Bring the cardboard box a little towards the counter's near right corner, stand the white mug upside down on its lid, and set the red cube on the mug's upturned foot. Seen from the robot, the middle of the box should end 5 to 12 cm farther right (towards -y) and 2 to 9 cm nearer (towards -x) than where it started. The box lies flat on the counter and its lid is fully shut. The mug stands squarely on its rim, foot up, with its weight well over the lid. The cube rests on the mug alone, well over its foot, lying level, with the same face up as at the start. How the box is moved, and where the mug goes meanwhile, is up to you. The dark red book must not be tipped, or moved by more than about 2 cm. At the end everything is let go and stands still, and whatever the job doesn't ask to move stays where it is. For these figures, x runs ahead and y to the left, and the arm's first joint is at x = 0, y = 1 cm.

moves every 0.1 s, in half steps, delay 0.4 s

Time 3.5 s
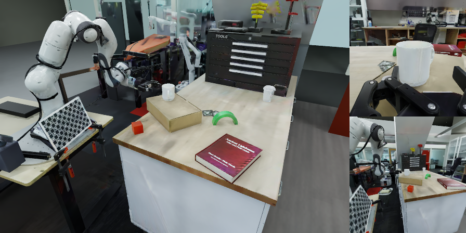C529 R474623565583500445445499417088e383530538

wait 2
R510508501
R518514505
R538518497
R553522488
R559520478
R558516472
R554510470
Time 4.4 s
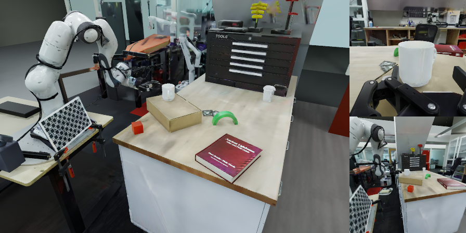C529 R476624565584499445445499416088e384531538

R550508469
R550506467
R550506467
R540506471
R532506476
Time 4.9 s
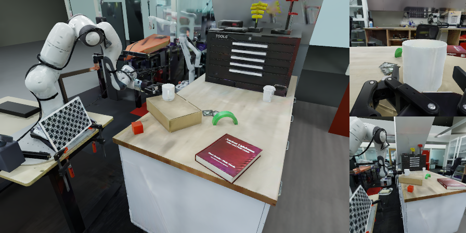C529 R487627560584499445445499416088e387534537

R519506485
R510504493
R504504496
R502504498
R502504498
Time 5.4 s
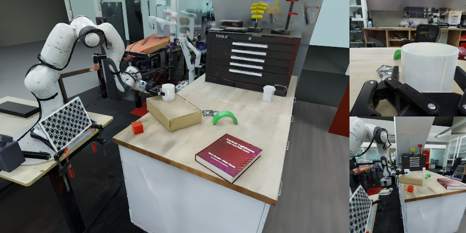C529 R494627556583499445445499417088e389535535

R502504498
R502504496502500502460
R502502496502500502460
R502502498502500500460
R500500500502500500460
R498490500502500500460
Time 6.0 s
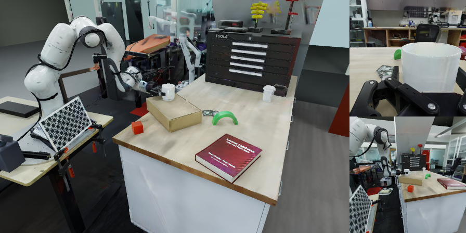C529 R494627556583499445445499417086e389535534

R498478502502500500460
R494456500511502491490
R492432499521504483490
R483416493548508463490
R473410486571514447490
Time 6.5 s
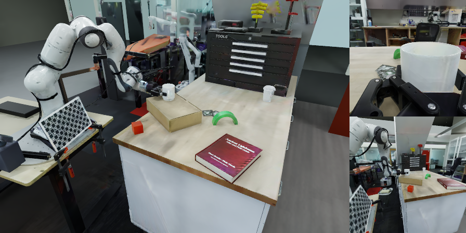C529 R494627555583500445445500417079e388534533

R463418480588516434490
R456428477593518426490
R454444475597518417490
R452456473596518411490
R452468473596518409490
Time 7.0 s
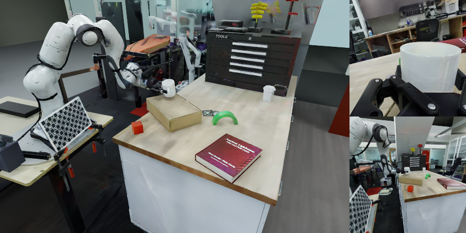C529 R494619556581501442446536424079e387532532

R452474473594516407490
R454480475592516408490
R454484477592516408490
R456486479592518408490
R456486479594518407490
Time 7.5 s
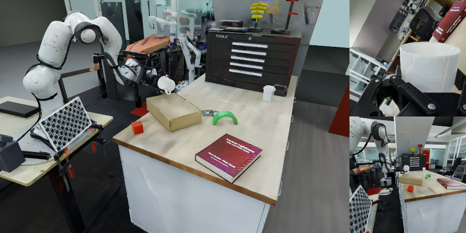C529 R490614553575499434481595476079e385530532

R463488480592518406490
R467492482592518406490
R471506484590516406490
R475518486590514404490
R477524488582512406490
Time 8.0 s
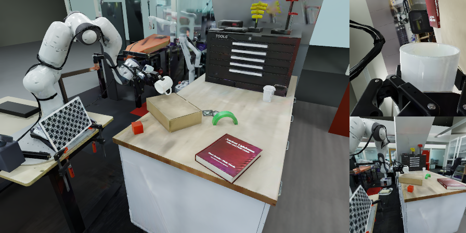C529 R485615551570500429536586535079e386531533

R479526489576512411490
R481518491559512430490
R484508495542510445490
R484494497524510466490
R486486497511508479490
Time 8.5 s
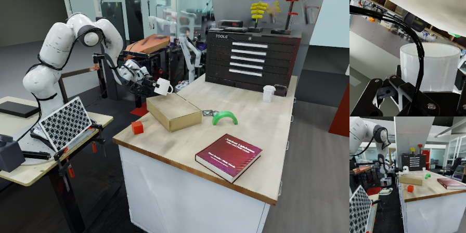C529 R484621550568502427570530565079e388533533

R486480499503508488490
R484480497499506492490
R484480497497506492490
R484480497496506494490
R484484497498506496490
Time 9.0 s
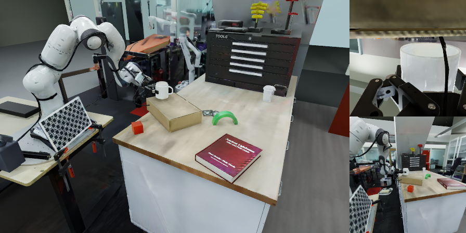C529 R484624550567503426574502567079e390536533

R486490499
R490494501
R496494502
R500494500
R502496498
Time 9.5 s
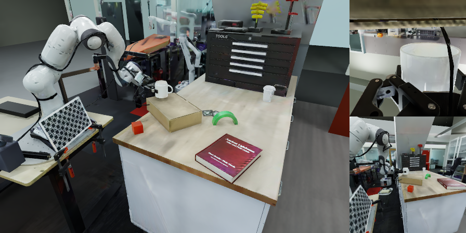C529 R482622549565501424576501565079e390536533

R502496496
R502498496
R502498496
R502498498
hold
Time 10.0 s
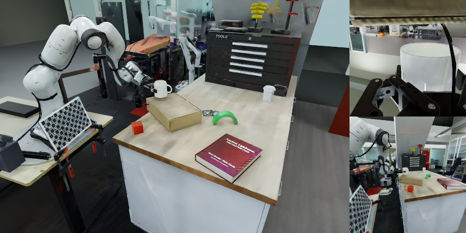C529 R482622550564501424576500564079e390536534

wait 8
R500506500
R500512500
R500522500
R500532500
R498544500
R498552500
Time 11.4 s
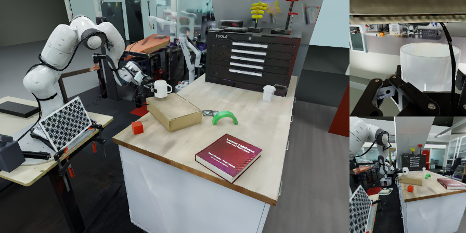C529 R482622549565501424576500565079e390536534

R500550502
R502544502
R504532504
R506522506
R509514507
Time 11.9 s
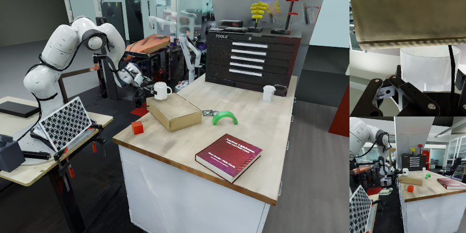C529 R481627549565501424576502565079e391537535

R509512507
R506510506500500496514
R504508502498500496510
R500502498498500496510
R496502496498500498505
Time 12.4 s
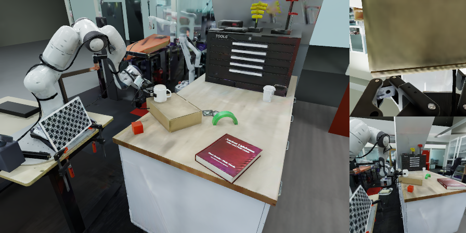C529 R481630549565502424576501565079e392539536

R488500503e505502490
R483496509e501500492
R466488528
R451480541
R437460546
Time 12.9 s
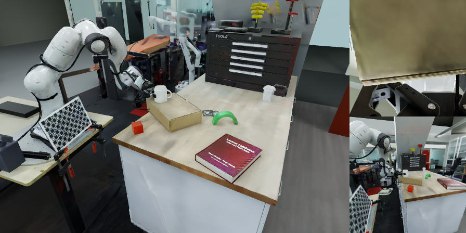C529 R482629549564500423577500564088e393541536

R425444545500500506500
R418416526499500518500
R416390506498498528500
R412378470498496552500
R408380442497492572500
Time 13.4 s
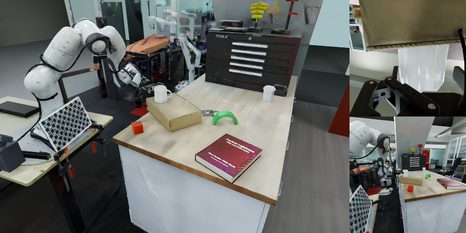C529 R476625557565499424576498565088e389537536

R412410412500488586500
R415436395500482590500
R424484379502478588500
R433518372506474586500
R445558367512472581500
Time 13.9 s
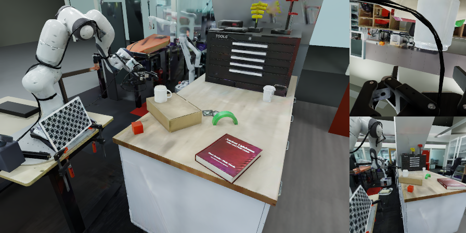C529 R463606557561527425571524566088e367520532

R457588367519470581500
R465612370527466578500
R470628376535464580500
R471620390541462573500
R475586426532470552500
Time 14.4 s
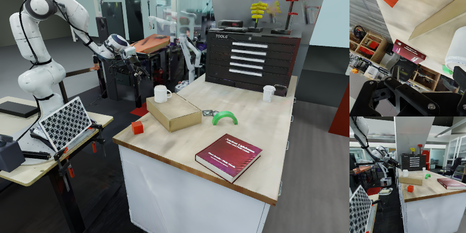C529 R456610540548560436542548577088e339508528

R476576441533468546500
R476558468524474532500
R473550462528472534487
R474538466526474526487
R471536454532470532489
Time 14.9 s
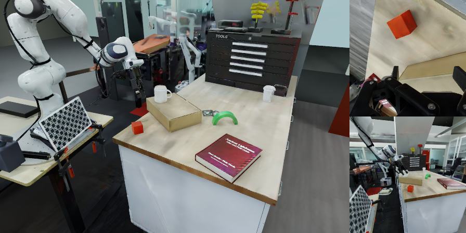C529 R453628519525589462503539592088e339507522

R473530462528472526500
R472528446532466528500
R477520459525472520500
R476518441530466524500
R480514445526470522500
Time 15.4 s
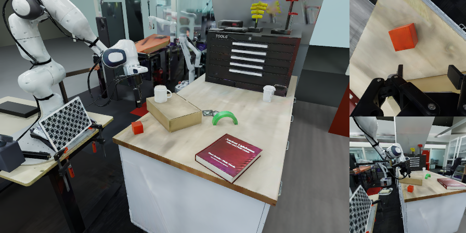C529 R450633510513597481482522596075e342507518

R484512447523472520500
R492510468515482513500
R493510488511490507500
R494508502506494506500
R492508505506498504500
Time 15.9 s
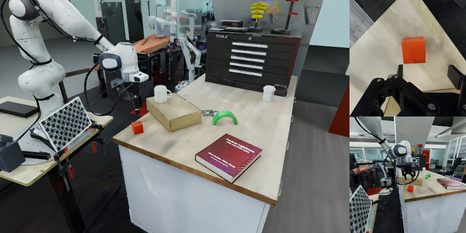C529 R447634499503600495464506593075e344507515

R492506505506500504500
R492506505506500504500
R492504503
R496504498
R498502498
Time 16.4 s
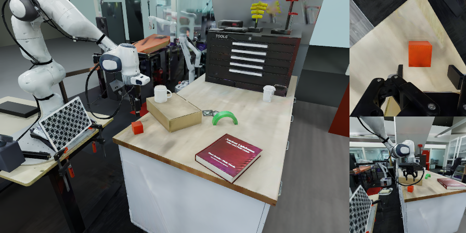C529 R447635497501600499459502591075e346508514

hold
hold
hold
hold
hold
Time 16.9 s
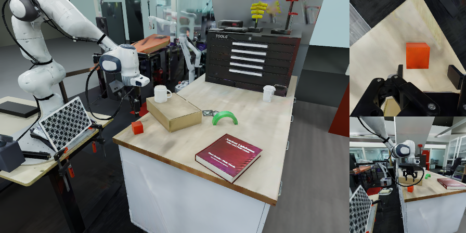C529 R446636497500600500459500591075e346508514

hold
hold
R500510498
R502522498
R504546496
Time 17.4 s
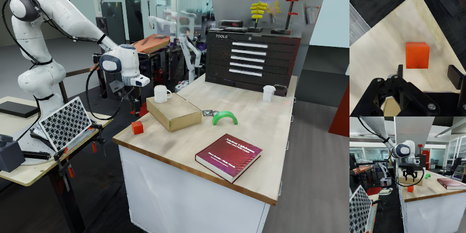C529 R446636497499600500459499591075e348508513

R508568493498498498500
R511580491
R509586491
R505580492
R503572492
R501554492496496496500
R500540494496496496500
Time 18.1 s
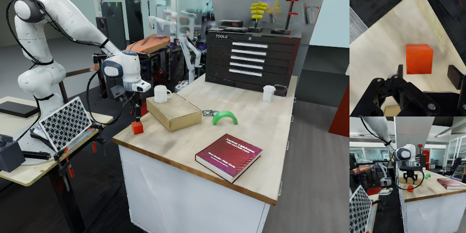C529 R447645497498600501460498591075e353510512

R500524494496496496500
R502512494496496496500
R501504492496496494500
R501502492496496494500
R502502494496496494500
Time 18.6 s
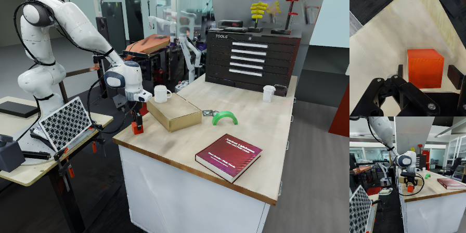C529 R447656497497600502460497592075e361513510

R500502494496496496500
R498504496496496496460
R496504496496498498460
R494504498498498498460
R496502498498500500460
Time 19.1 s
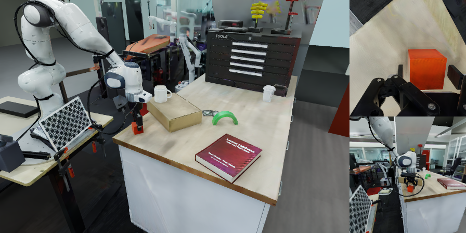C529 R448656497499600501459498591074e361513509

R498486498498502500460
R498474500498502500460
R503442508500502500460
R505410520500502500460
R517384549
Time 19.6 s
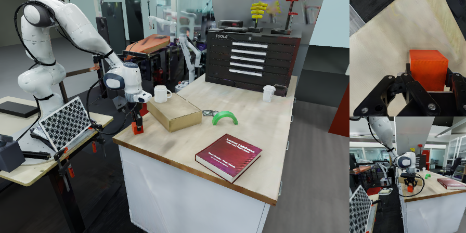C529 R448656496500600500457500590052e360512510

R531370576500500502490
R543364603
R550366619502498504490
R550366623
R550366619502498504490
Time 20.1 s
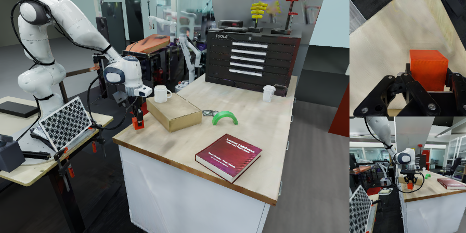C529 R450645500501600499456501590052e355511512

R552366617
R552366617502498504490
R557384624502498506490
R561402630502498506490
R567442634502498506490
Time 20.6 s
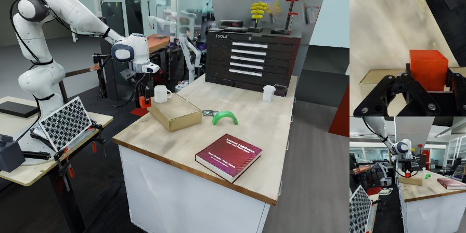C529 R461620523502600498453502588052e350509517

R573478633503498508490
R563504606503498508490
R552514583503500510490
R535510548501502508490
R522500527501502508490
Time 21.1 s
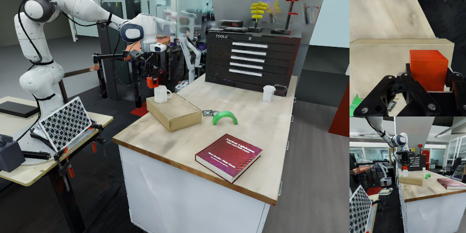C529 R470605544504600499451503587052e353510519

R511492515500502506490
R503488512500502506490
R501486510498502506490
R499488510498502506490
R501490510
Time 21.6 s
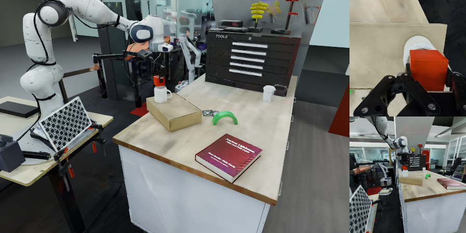C529 R476609553502600500450501587052e362513520

R503496508
hold
R502504498
R500502496
hold
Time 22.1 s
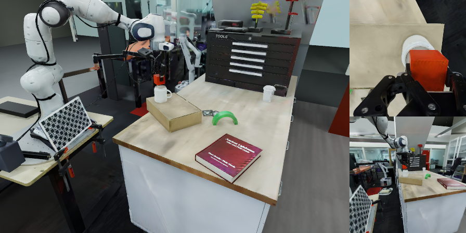C529 R476607554500600500451500587052e364514520

hold
hold
hold
hold
hold
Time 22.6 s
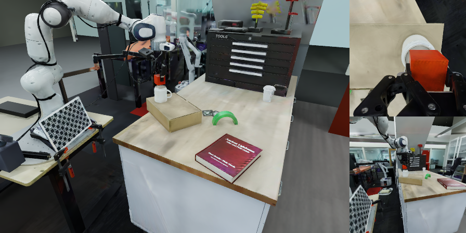C529 R476607554499600500451500587052e365514520

hold
R498504496
R498508496
R498518494
R497528492
R497532492
R500534494
R504528496
R504522500
R506516500
R506514500
R506514500502498496524
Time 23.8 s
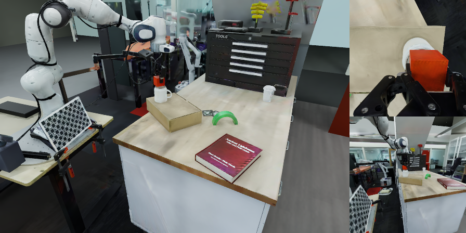C529 R475610553498600499451500587052e365514520

R506514500502498496524
R502512500502498496524
R502510498502498498517
R500494498502498500507
R498478496
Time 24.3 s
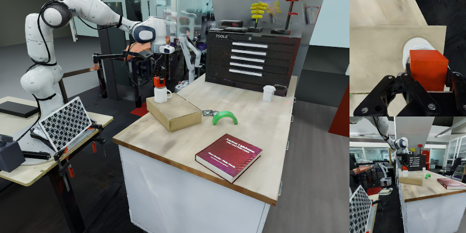C529 R476611553499600499451500587058e365515520

R508452503
R517428511
R546438529502500500513
R571458545502500502513
R600512553502500502511
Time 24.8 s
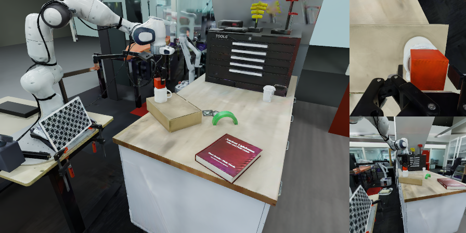C529 R477610553501600500451501587075e366515520

R622560554
R631604547502502506500
R635626541502504506500
R635634541502504504500
R637632543504506502500
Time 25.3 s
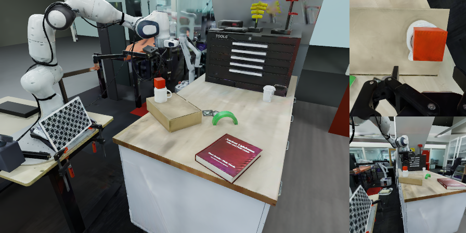C529 R490608558504600500449502586088e375522521

R627626544504506500500
R617622542504506500500e600676549
R588610532502506500500e573648545
R562598524
R535568520
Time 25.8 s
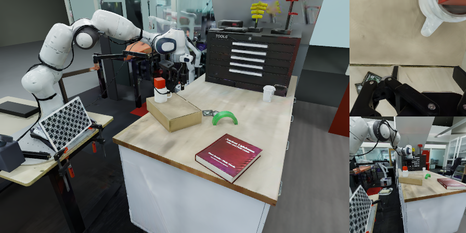C529 R511633564502600501449500586088e395542524

R525542512
R518516507
R514502505
R510498503
R508498503
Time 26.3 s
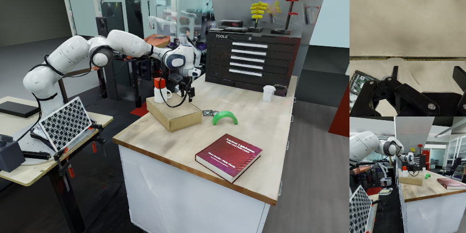C529 R518649566502600501450500586088e404558528

R506500504
R504502504
R500502504
R496502502
R494500502
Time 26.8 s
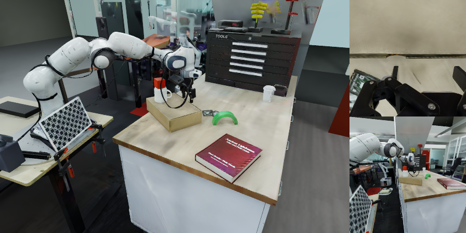C529 R520649567503600501450501587088e405561529

R494498500
R496496500
R496498500
hold
hold
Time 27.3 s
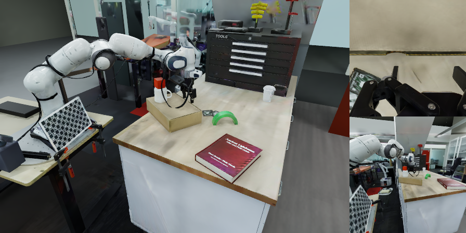C529 R521650567503600501450501587088e406563530

hold
R494500496
R488500495
R473500486
R458500479
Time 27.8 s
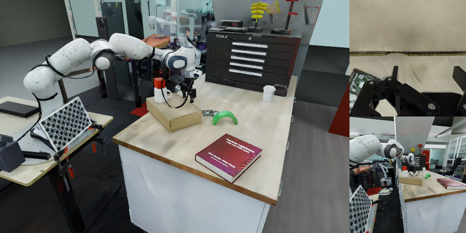C529 R520650567502600501451500587088e405561529

R446496470498498502500
R437492462
R431488461498498504500
R427488463496496504500
R423490463496494506500
R419494461496492506500
R419496459496492506500
